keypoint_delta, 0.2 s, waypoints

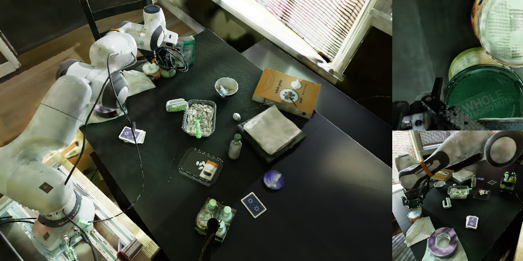R -172 1011 1033, 3 99 10, -62 -6 78, 84. Camera 1086, 0 85 53, 100 0 0

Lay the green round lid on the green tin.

R502511505497499511509499494
